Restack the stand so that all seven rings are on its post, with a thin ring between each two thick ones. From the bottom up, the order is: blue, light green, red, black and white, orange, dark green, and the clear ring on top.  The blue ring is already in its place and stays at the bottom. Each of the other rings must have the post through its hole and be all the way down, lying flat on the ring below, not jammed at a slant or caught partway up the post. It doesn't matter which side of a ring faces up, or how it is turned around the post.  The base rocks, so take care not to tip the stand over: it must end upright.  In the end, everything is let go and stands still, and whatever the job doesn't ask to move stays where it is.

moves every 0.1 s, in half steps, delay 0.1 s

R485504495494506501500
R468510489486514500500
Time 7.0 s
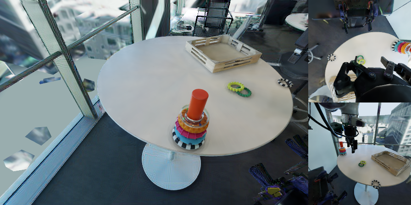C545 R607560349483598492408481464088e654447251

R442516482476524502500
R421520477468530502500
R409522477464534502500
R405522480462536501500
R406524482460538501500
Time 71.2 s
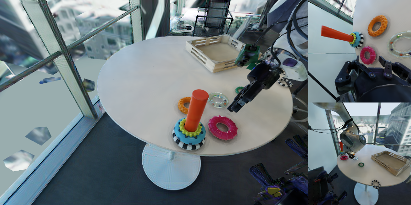C545 R564595333438566458537572559077e628459288

R531502501485520484500
R526500500486518488500
R524500500488518488500
R524500500488516490500
R524502500490516490500
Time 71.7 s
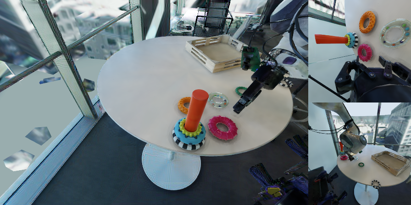C545 R568597334439568459551573547077e629459288

R524502500490514490500
R522502500490514490500
R516498499493508493500
R512496498495506497500
R508496497
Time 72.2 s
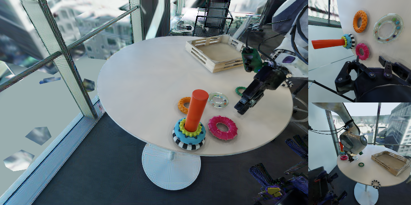C545 R570598335441570460558572538077e629459289

R506494497
R506494497
R506494497
R505494495
R503494495
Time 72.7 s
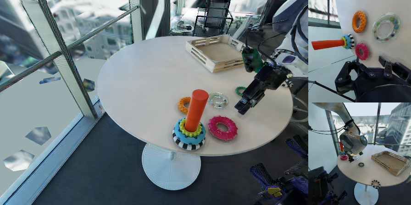C545 R571598335441570460559572537077e629459288

R501494494
R497496494
R497498494
R497498496
R498500498
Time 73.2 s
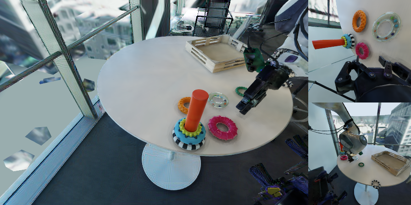C545 R571597334441570460559572537077e630459288

hold
hold
hold
hold
hold
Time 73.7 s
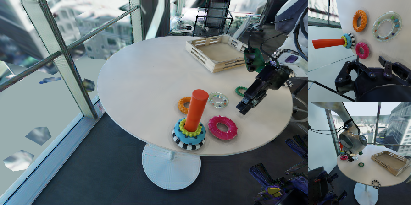C545 R571597334441570460559572538077e629459287

R489512494500500502460
R480520489500500502460
R478526488500500502460
R478524492500500500467
R486522498500502500477
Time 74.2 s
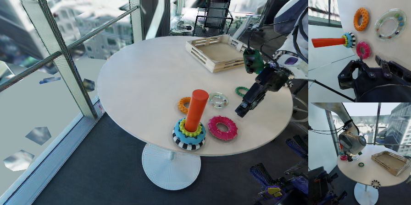C545 R570598332440569459557572538045e629459288

R484524501502502500487
R480526501
R478528500
R482528501
R482528503
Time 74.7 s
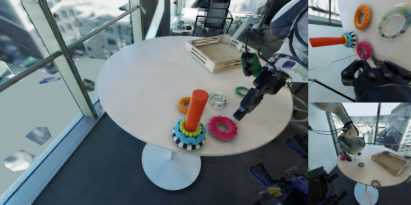C545 R568600330440568458556573538031e628460288

R483530505504504497500
R482530503504504497500
R482532503504504497500
R485528505
R487524508
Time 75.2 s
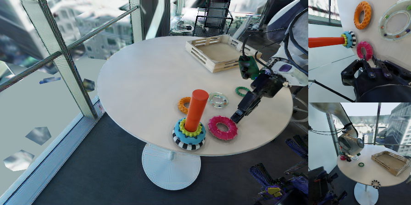C545 R566602329440568458556573538031e626460289

R490520510504504497500
R490518512504504497500
R492518512504504497500
R492518512
R492516510
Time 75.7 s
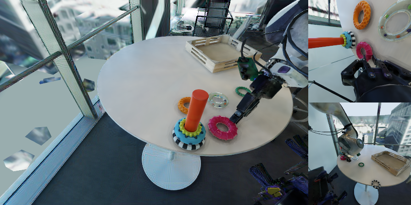C545 R566603329440569459557573538031e626461289

R493512507
R495506507
R497502507
R501502504
hold
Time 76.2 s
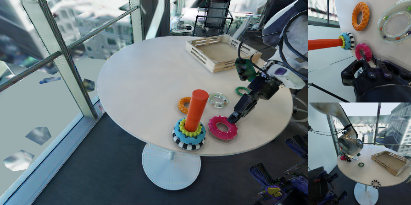C545 R565604330440570460558572538031e625461290

hold
hold
R502502502500500500469
R502502502500500500469
R502502500500500500471
R502500500500500500474
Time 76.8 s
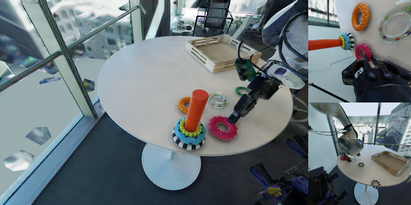C545 R565604330440569460558572538026e625461290

R502500500500500500474
R502500500500500500474
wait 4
R500470500
R498440502
R492398512
R485360517
R479332522498496500490
R479320520
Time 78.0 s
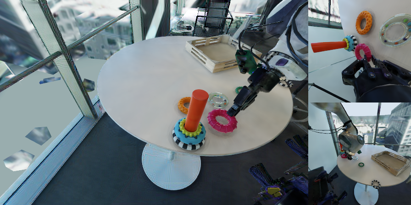C545 R562593335440570462558571540026e629458285

R479320518496496499490
R480328516493496497490
R475334508493496497490
R470340505493496495490
R457356487493492495490
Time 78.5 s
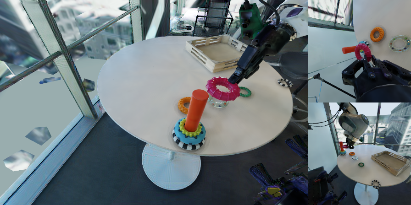C545 R556564341439569461556573541025e635452276

R442372469495488495490
R432414445495486493490
R429452429495486493490
R436478424494486491490
R462490442495492493490
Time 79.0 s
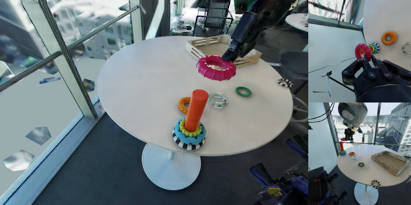C545 R543550335441568456552573544025e636451272

R468494455497494492490
R473498464497496494490
R472500466499496494490
R470500467499498494490
R471498471
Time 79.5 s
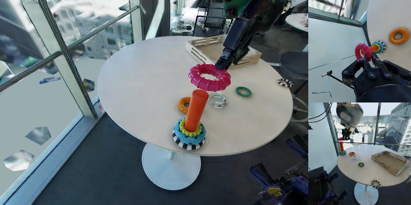C545 R538551329444568453551573546025e634451271

R476496476
R482498481
R487500484
R487504486
R487506486
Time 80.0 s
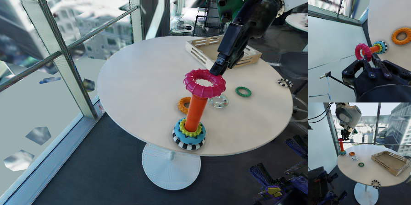C545 R535553327446569453551572546025e633452272

R487506484498502498490
R489502484
R491496485
R492490487
R494488489
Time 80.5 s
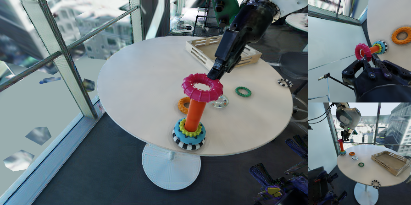C545 R535555326446569452552572546025e632452273

R494488489
R494488489
R499488492
R501490496
R506492497
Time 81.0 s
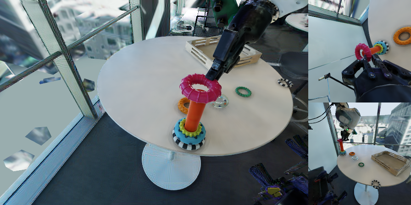C545 R533554325446569452552572546025e632452272

R506496499
R506500497
R505502495
R503502495
hold
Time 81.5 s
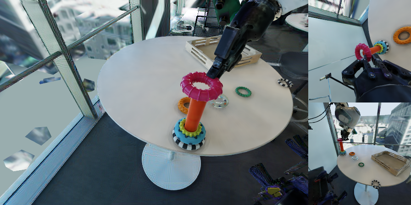C545 R534554325446569452552572545025e633452271

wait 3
R502502498
R503504495
R503516495
R502528498
R500536500
R498542500
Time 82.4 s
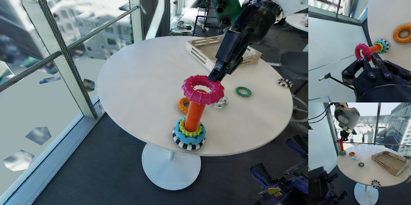C545 R535556324446569452553572544025e632452271

R494554503
R493564505
R493582505
R493598505
R493598505
